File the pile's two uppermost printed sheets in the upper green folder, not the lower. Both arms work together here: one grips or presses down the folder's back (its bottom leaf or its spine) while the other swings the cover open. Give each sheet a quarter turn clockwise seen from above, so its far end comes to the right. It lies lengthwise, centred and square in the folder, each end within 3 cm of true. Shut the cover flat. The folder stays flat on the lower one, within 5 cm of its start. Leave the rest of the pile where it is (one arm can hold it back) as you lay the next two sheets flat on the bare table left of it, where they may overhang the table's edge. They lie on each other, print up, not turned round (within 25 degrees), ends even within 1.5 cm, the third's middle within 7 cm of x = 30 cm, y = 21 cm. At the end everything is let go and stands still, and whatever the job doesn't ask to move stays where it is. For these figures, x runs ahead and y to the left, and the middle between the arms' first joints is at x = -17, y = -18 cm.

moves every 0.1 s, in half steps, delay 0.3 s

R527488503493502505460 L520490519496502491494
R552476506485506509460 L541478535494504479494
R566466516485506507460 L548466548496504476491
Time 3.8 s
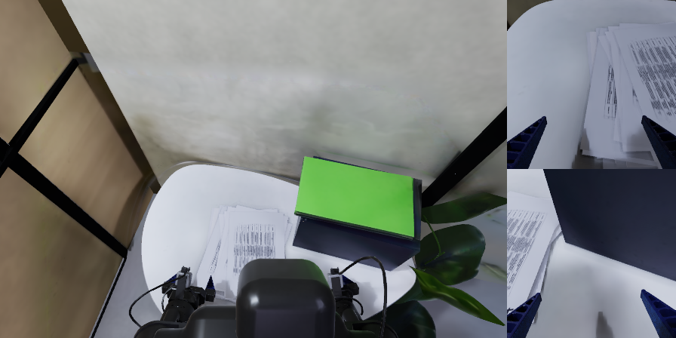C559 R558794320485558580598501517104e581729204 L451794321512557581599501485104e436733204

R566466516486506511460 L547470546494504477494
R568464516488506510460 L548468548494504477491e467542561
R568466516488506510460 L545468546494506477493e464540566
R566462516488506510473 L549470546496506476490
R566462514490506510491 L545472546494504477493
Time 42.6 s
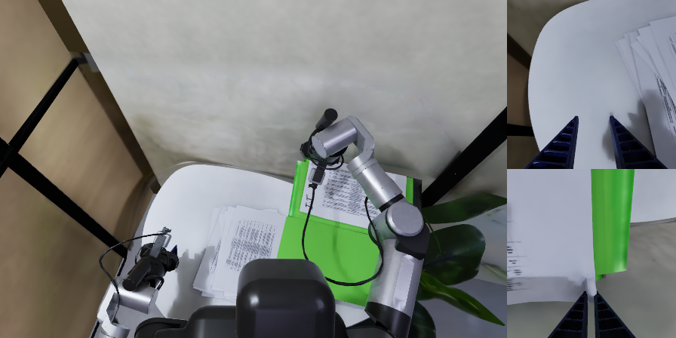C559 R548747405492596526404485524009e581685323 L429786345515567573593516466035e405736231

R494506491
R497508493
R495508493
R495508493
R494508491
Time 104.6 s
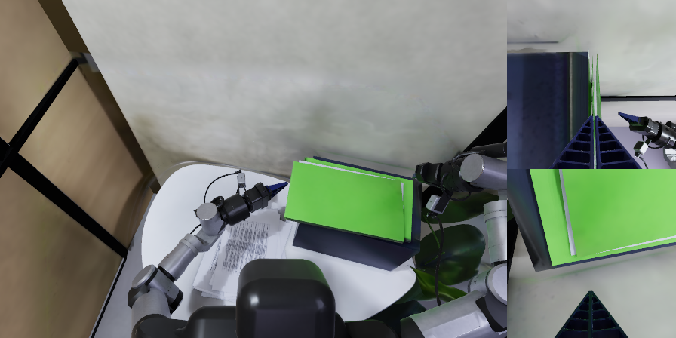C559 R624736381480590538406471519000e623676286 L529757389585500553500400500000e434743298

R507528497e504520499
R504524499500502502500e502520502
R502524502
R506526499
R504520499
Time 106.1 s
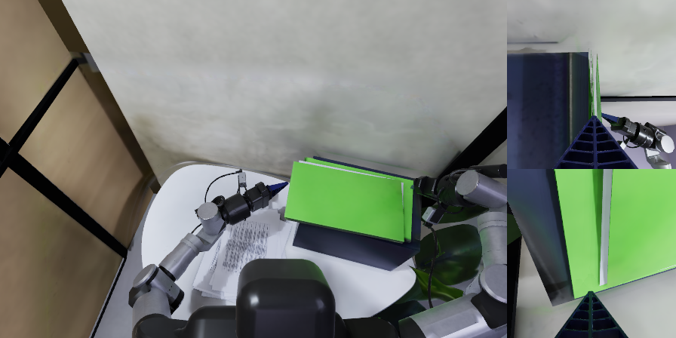C559 R629752381479589540407469521000e624683285 L529757389585500553500400500000e434743299

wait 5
R491506475
R483512452
R486512460
R485514466
R485512466
R489514463
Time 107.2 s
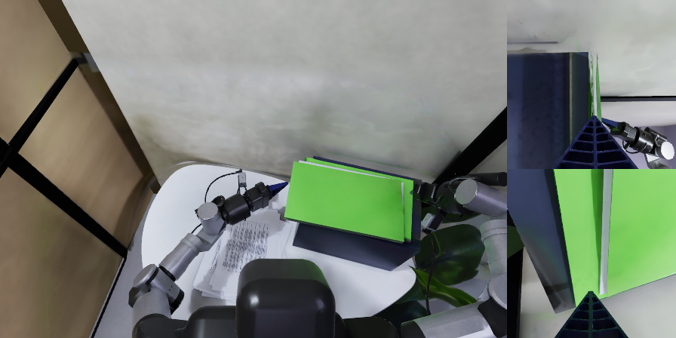C559 R627754375479589540407469521000e626679279 L529757389585500553500400500000e434743299

R491510473
R492512481
R491514485
R494512489
R493506495
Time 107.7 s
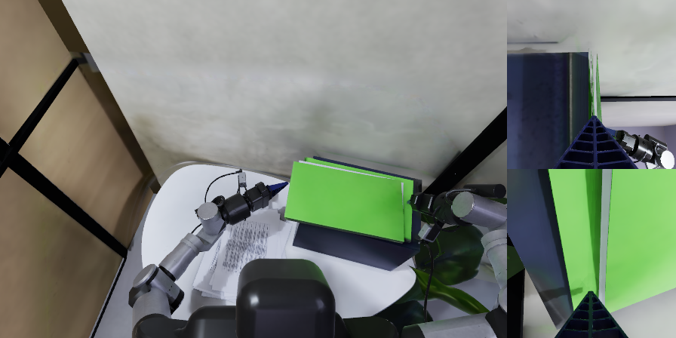C559 R625756369479589541407469520000e627676274 L529757389585500553500400500000e434743299

R492502500
R490502500
R486502501
R486502501
R486502501
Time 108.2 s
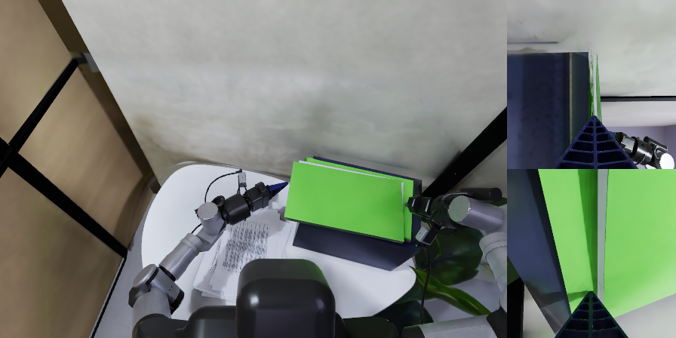C559 R623757368479589540407469521000e627675273 L529757389585500553500400500000e434743299

R490502502
R492502500
R496502499
R496502499
hold
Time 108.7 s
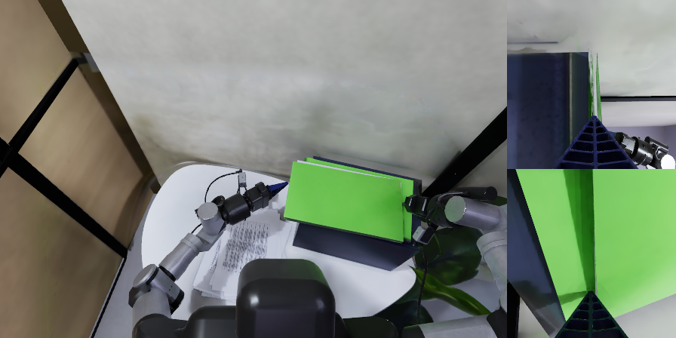C559 R621757368479589540407469521000e627675273 L529757389585500553500400500000e434743299

hold
hold
hold
hold
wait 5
R510492498500500500514
